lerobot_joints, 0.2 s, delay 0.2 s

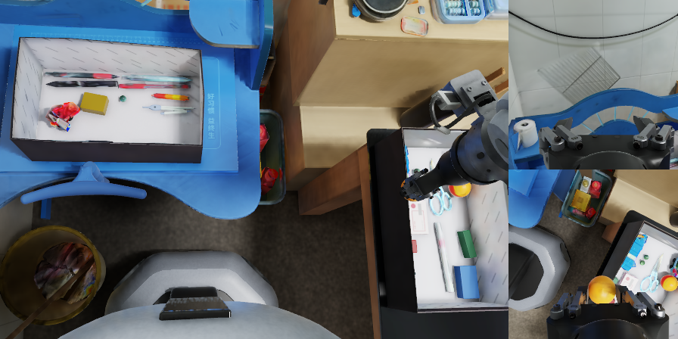R joints -72 -74 10 129 120 -32 -24, 257 -350 263, -4 -5 -100, 43 -90 3, 38. L joints 100 -63 -74 -136 -40 34 22, 414 325 327, 93 -27 -26, -28 -96 0, 90. Camera 153 0 906, 21 -14 -97, -4 -99 13
{"right_j1.pos": -71.6, "right_j2.pos": -73.6, "right_j3.pos": 9.7, "right_j4.pos": 129.5, "right_j5.pos": 120.1, "right_j6.pos": -32.5, "right_j7.pos": -24.5, "right_grip.pos": 42, "left_j1.pos": 100.2, "left_j2.pos": -62.7, "left_j3.pos": -73.7, "left_j4.pos": -136.3, "left_j5.pos": -40.4, "left_j6.pos": 34.4, "left_j7.pos": 22.5, "left_grip.pos": 100}

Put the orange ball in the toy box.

{"right_j1.pos": -61.1, "right_j2.pos": -75.0, "right_j3.pos": -6.0, "right_j4.pos": 135.6, "right_j5.pos": 126.1, "right_j6.pos": -32.6, "right_j7.pos": -22.8, "right_grip.pos": 0, "left_j1.pos": 100.2, "left_j2.pos": -62.7, "left_j3.pos": -73.7, "left_j4.pos": -136.3, "left_j5.pos": -40.4, "left_j6.pos": 34.4, "left_j7.pos": 22.5, "left_grip.pos": 100}
